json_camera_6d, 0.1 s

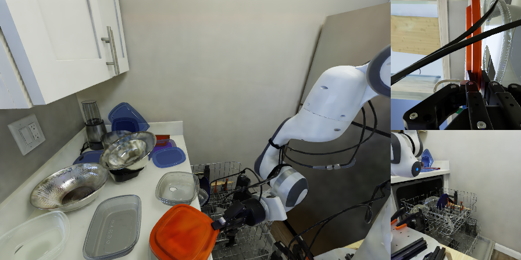R 59 282 468, -89 10 -44, -10 91 40, 11. Camera 551, 1 -91 -42
{"arm": {"position": [0.059, 0.282, 0.468], "rotation": [-0.443, -0.401, 0.802, -0.096, 0.910, 0.402], "gripper": 0.011}}

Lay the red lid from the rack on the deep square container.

{"arm": {"position": [0.060, 0.285, 0.470], "rotation": [-0.439, -0.387, 0.811, -0.079, 0.916, 0.394], "gripper": 0.001}}
